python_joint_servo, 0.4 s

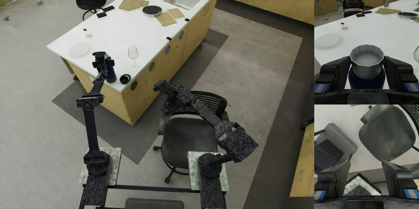R joints 37 -7 13 1 81 -10, 259 -97 299, 0 5 -100, 73 -68 -3, 68. L joints 7 47 -26 -32 -11 31, 738 387 234, 96 19 -22, 19 -98 -1, 65. Camera -177 -20 1112, 51 1 -86, 2 -100 0
right.servo_j([0.653, -0.121, 0.225, 0.023, 1.414, -0.179])
right.gripper.move(0.068)
left.servo_j([0.114, 0.824, -0.458, -0.563, -0.196, 0.548])
left.gripper.move(0.065)

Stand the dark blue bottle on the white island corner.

right.gripper.move(0.069)
left.servo_j([0.114, 0.848, -0.474, -0.434, -0.242, 0.422])
left.gripper.move(0.023)
